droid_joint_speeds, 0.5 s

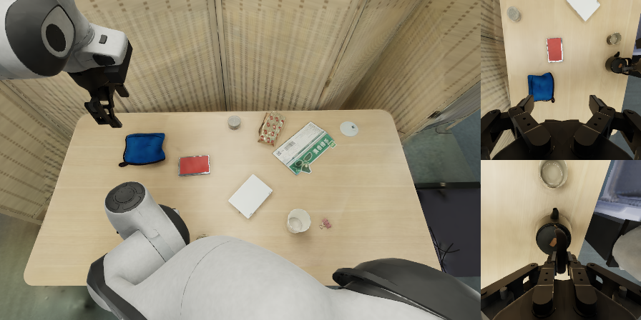R joints 35 13 21 -129 15 142 80, 274 227 143, -18 16 -97, -97 -17 15, 14. L joints 1 2 -1 -99 0 100 45, 569 245 411, -1 0 -100, -100 2 1, 85. Camera 198 -36 872, 43 0 -90, -4 -100 -2

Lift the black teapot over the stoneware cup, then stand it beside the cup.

[0.00, -0.05, 0.00, 0.00, 0.01, -0.05, 0.01, 1.00, 0.00, 0.00, 0.00, 0.00, 0.00, 0.00, 0.00, 0.00]
